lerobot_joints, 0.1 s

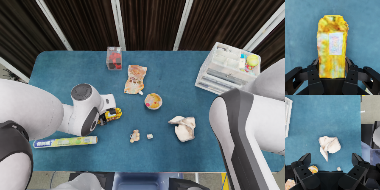R joints -14 -41 11 -154 8 112 37, 325 -253 305, -3 1 -100, -100 1 3, 85. L joints 7 7 -8 -165 6 171 15, 345 233 31, 0 0 -100, -92 -39 0, 49. Camera 162 7 861, 36 4 -93, 12 -99 0
{"right_j1.pos": -13.5, "right_j2.pos": -40.8, "right_j3.pos": 11.4, "right_j4.pos": -154.3, "right_j5.pos": 8.5, "right_j6.pos": 112.2, "right_j7.pos": 37.4, "right_grip.pos": 100, "left_j1.pos": 7.4, "left_j2.pos": 7.1, "left_j3.pos": -8.4, "left_j4.pos": -164.6, "left_j5.pos": 6.2, "left_j6.pos": 171.4, "left_j7.pos": 14.8, "left_grip.pos": 58}

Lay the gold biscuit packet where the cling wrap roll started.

{"right_j1.pos": -13.5, "right_j2.pos": -40.8, "right_j3.pos": 11.4, "right_j4.pos": -154.3, "right_j5.pos": 8.5, "right_j6.pos": 112.2, "right_j7.pos": 37.4, "right_grip.pos": 100, "left_j1.pos": 10.8, "left_j2.pos": -0.9, "left_j3.pos": -12.3, "left_j4.pos": -164.9, "left_j5.pos": -1.1, "left_j6.pos": 163.6, "left_j7.pos": 20.8, "left_grip.pos": 58}
